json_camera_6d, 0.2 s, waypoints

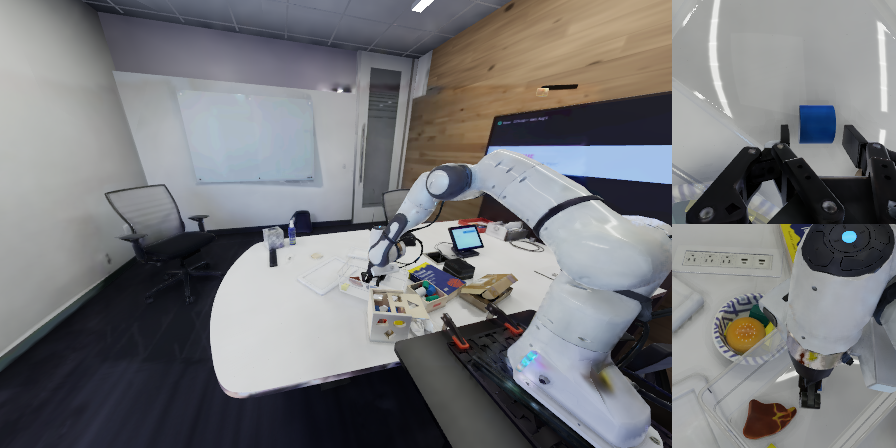R 195 333 1054, -3 93 38, -96 8 -26, 53. Camera 700, 2 -93 -36
{"arm": {"position": [0.195, 0.333, 1.054], "rotation": [0.271, 0.369, -0.889, -0.962, 0.077, -0.261], "gripper": 0.053}}

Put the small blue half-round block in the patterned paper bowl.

{"arm": {"position": [0.199, 0.334, 1.044], "rotation": [0.287, 0.341, -0.895, -0.958, 0.077, -0.277], "gripper": 0.053}}
